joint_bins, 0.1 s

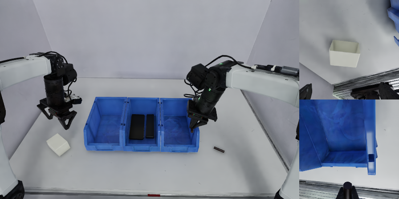R joints 35 103 88 -67 -12 46, 278 -163 151, -2 24 -97, -17 -96 -23, 9. L joints -12 107 90 -85 -6 18, 300 358 140, -18 16 -97, -50 -86 -5, 93. Camera -179 -6 675, 76 1 -66, 2 -100 0

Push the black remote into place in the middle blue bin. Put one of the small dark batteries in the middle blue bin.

131 132 132 129 127 130 0 128 131 126 129 127 129 253
